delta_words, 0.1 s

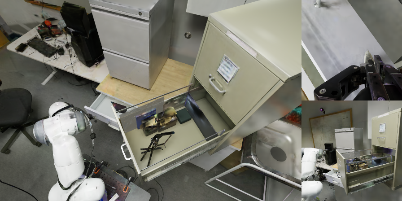R -471 1220 666, 63 64 45, -68 73 -9, 0. Camera 1117, 0 82 57, 100 0 0

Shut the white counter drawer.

R right 28 down 6 away 72 tipaway 6 ccw 1 tipleft 2
